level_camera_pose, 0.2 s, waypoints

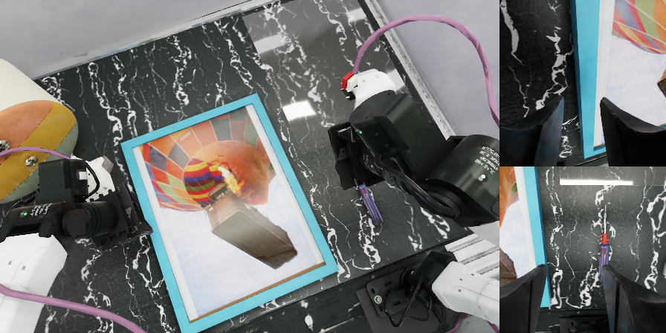R 177 559 184, -16 83 53, 94 -4 35, 55. L -224 696 80, 22 95 23, 89 -30 34, 36. Camera 757, 0 96 29, 100 0 0
R544640296484583553594496535055 L444674270522595523589470534036

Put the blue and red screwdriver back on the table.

R543639295480583552593500536056 L443677270520596521590473535035
